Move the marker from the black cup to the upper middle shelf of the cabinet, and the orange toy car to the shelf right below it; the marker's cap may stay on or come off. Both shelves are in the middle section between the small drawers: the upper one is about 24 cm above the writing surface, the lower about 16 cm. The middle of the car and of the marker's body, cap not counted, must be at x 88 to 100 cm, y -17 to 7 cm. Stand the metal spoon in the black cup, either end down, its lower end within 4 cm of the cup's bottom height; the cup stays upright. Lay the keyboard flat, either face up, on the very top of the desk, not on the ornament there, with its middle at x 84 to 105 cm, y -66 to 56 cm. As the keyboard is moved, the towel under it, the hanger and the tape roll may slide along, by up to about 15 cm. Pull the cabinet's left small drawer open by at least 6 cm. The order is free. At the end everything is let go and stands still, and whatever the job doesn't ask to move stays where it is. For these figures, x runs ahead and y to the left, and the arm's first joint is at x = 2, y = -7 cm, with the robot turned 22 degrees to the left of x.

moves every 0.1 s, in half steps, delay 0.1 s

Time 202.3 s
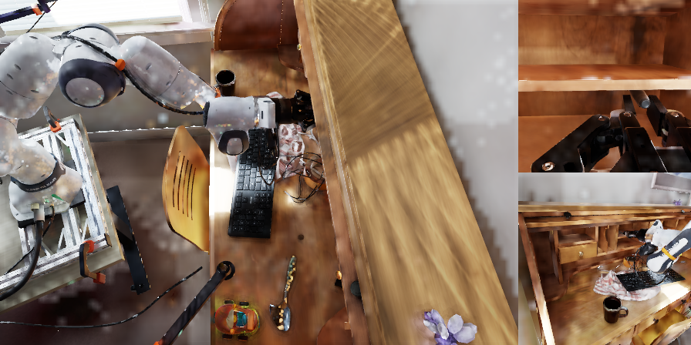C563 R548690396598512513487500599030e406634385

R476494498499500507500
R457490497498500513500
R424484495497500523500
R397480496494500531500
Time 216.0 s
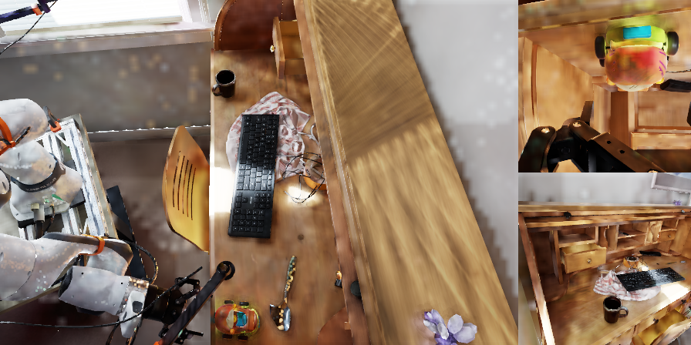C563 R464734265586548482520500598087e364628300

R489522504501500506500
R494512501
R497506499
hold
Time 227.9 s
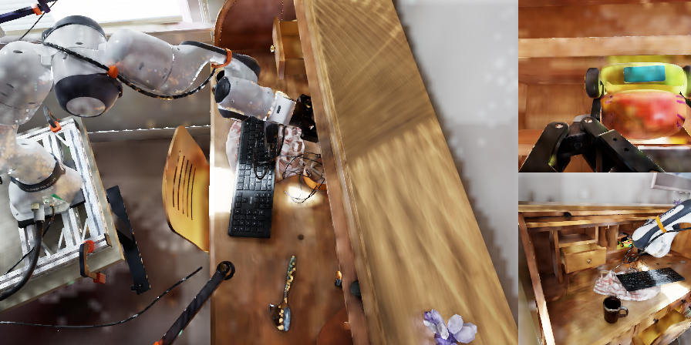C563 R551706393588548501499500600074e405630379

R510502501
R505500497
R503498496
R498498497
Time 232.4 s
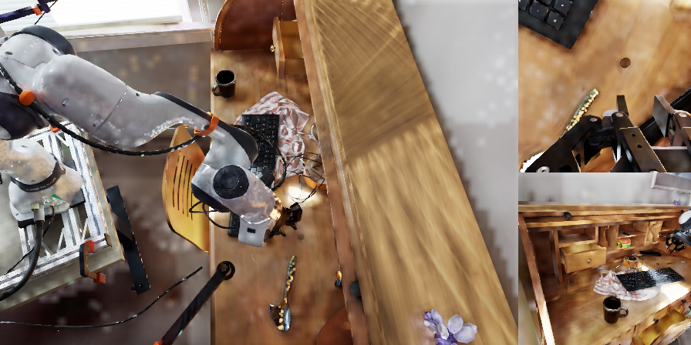C563 R515727313534594496589469533032e396615354

R520574367473584525500
R525566373471580521500
R529556392471570518500
R531548404474558515500
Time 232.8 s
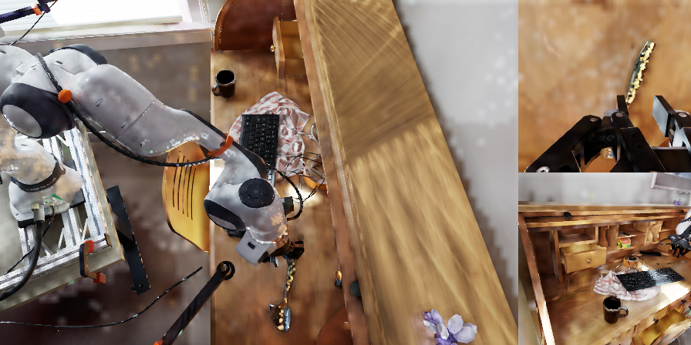C563 R511737294515596477599484495032e404626358

R534536430476542511500
R533526449480528509500
R524514468487512501500
R513502481493500495500
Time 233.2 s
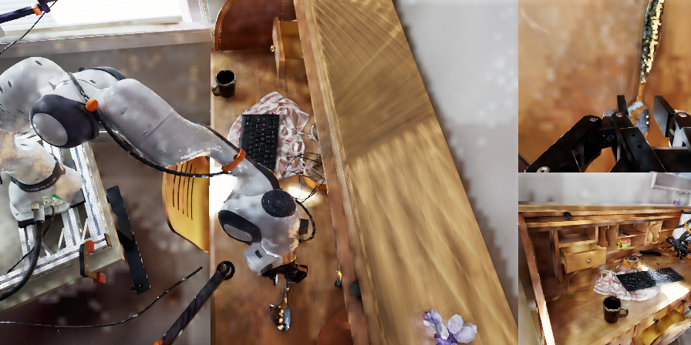C563 R511741284505595468597487478032e409635357

R510498490495496496500
R511496496497496495500
R514496504498494497500
R517496509498494497500
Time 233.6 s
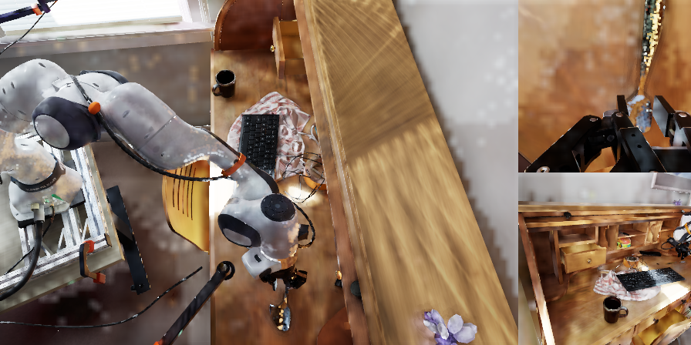C563 R510741282506594467596486477032e409637357

R518496511498494497500
R518496511498494497500
R514498513
R510500510
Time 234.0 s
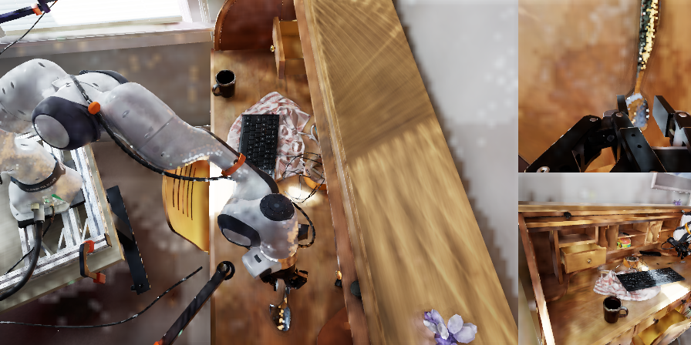C563 R512741282508594467597485479032e409636357

R507500508
hold
hold
hold
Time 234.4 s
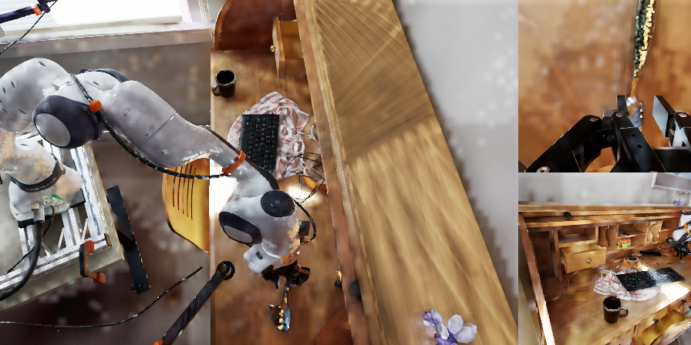C563 R512741283508594467597484480032e409637357

hold
R507514492
R515526487
R520540482502498499495
R526554476502498499495
R529560474499498498493
R534564474
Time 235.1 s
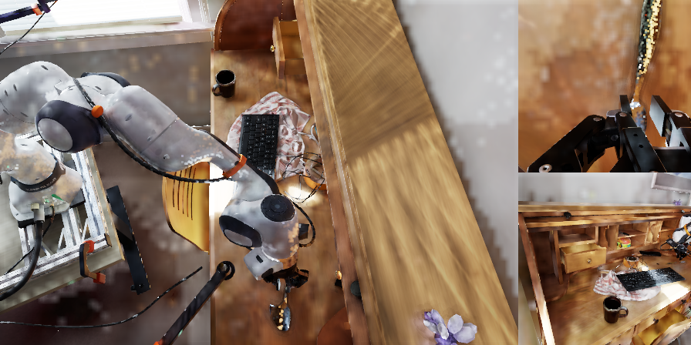C563 R512745282508594468597485480026e410640356

R529558479
R528550484
R517536490
R509524495
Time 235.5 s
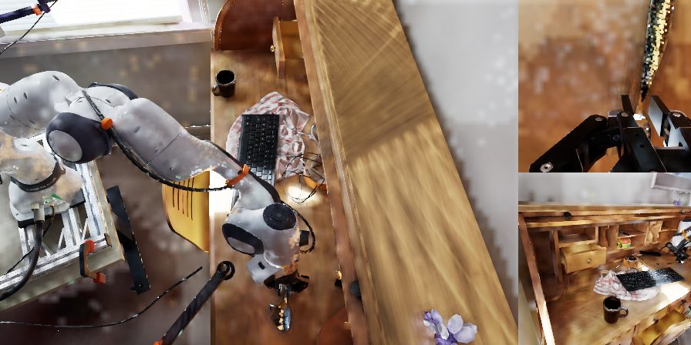C563 R513752280508594467597485481024e412644354

R508516498
R508512498
R508510498
R506510499
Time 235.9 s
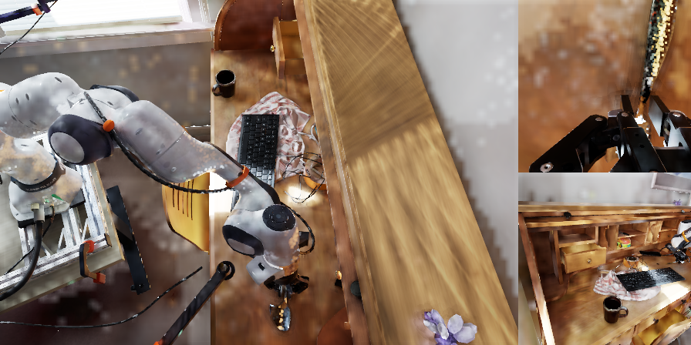C563 R514752280509594467597485481024e412646354

R506510499
R506510499
R506510499
R508510498
R507506496
R507504496
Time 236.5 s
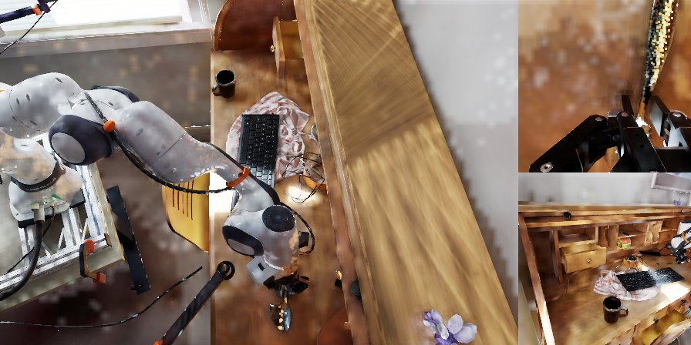C563 R514753280509594467597484481024e412646354

R505504497
R503506498
R500506500
R498506501
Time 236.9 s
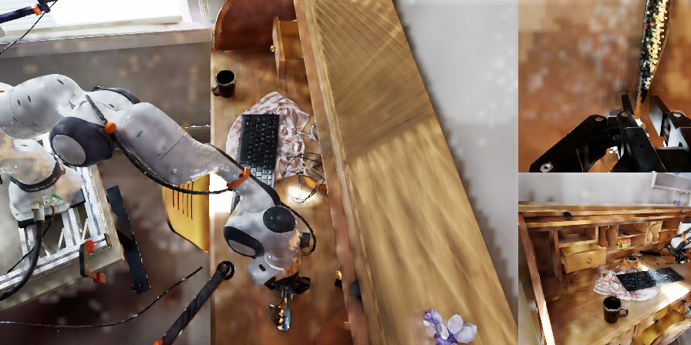C563 R515753279510594467597483481024e412647353

R497506502
R497506502
R497506502501500502475
R497506502501500502475
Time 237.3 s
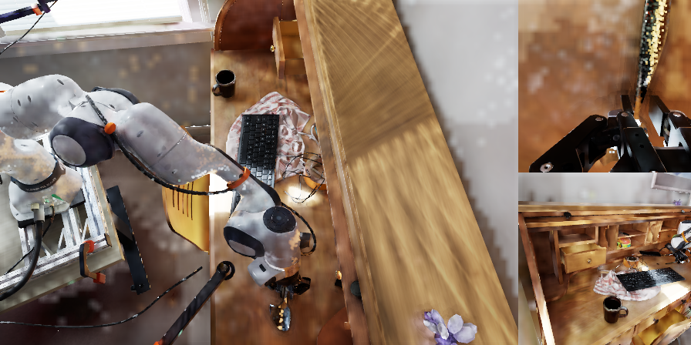C563 R515753279510594467597483481022e412647353

R497506502501500502478
R498504501499500503488
R497500502499500503489
R497500502499500503489
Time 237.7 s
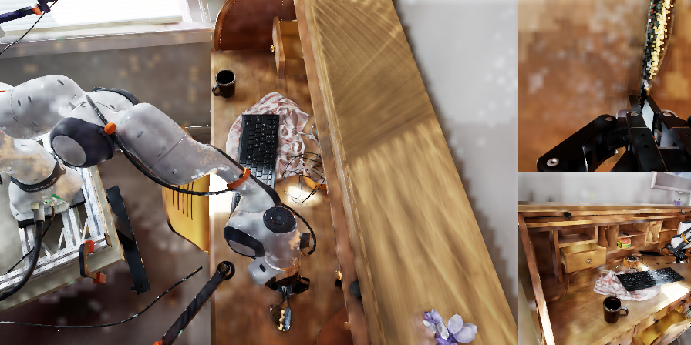C563 R515753279510594467597483481010e412645354

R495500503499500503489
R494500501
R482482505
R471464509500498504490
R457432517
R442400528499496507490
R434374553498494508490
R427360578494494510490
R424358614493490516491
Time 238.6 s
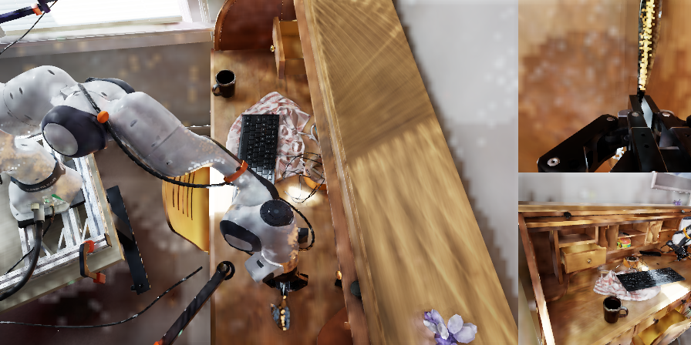C563 R513742282510593465597484484000e409637359

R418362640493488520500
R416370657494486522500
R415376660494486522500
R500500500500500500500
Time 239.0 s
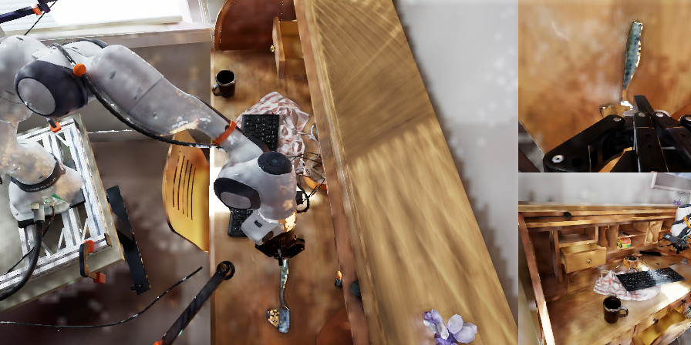C563 R509725304506592462600492495000e404625369

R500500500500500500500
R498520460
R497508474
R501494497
